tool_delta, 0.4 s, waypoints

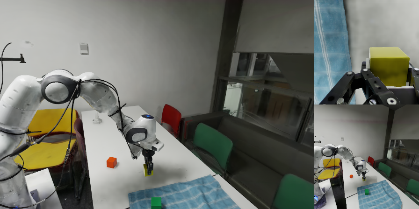R -24 668 800, 3 100 0, -27 1 96, 50. Camera 749, 1 31 95, 100 -4 0

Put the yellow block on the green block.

R503351468498502501460
